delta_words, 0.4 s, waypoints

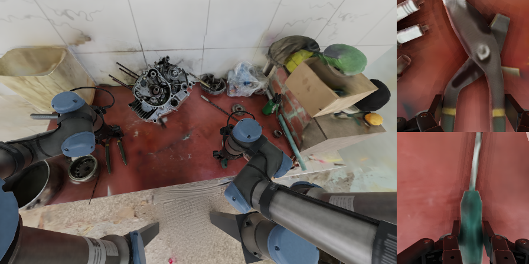R 176 677 204, -1 100 0, 100 1 3, 28. L -367 684 280, 0 100 0, 92 0 40, 72. Camera 697, 7 89 46, 100 -8 0

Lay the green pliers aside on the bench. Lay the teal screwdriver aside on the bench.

R down 4 near 1 tipright 1 open 18 L down 5 near 2 tipnear 1 open 13
